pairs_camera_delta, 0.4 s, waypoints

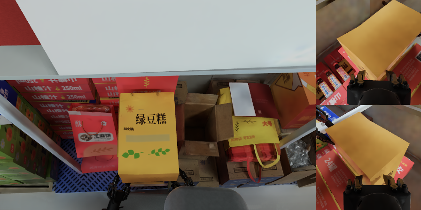R 69 290 1194, -53 -85 3, 65 -43 -62, 59. L -144 300 1186, 33 -94 12, 68 32 66, 59. Camera 1077, 2 -43 -90

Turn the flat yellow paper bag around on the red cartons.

R: position x=-4 y=+14 z=-13 rotation rx=+1.0 ry=-1.9 rz=-1.9 grip=-2 | L: position x=+9 y=+14 z=-10 rotation rx=-0.1 ry=+0.5 rz=-0.6 grip=-1
